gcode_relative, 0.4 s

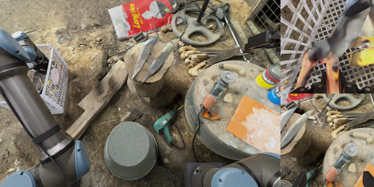R 370 -391 643, 48 0 -88, -2 -100 0, 87. L 659 557 64, -17 -17 -97, -49 87 -6, 20. Camera 62 -33 982, 44 -1 -90, -1 -100 1

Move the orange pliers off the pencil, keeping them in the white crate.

T1 G91 G1 X0.0 Y0.0 Z0.0 A0.0 B0.0 C0.0 S87.6
T2 G91 G1 X0.1 Y0.0 Z-3.9 A0.0 B0.0 C0.0 S0.3
